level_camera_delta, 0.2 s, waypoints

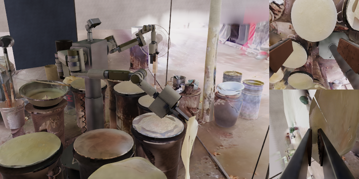R 235 506 987, 77 56 -30, -53 83 20, 8. L 167 499 2125, 1 100 1, -33 1 -94, 84. Camera 916, 0 34 94, 100 0 0

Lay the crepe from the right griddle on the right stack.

R477512475501498500492 L500500500
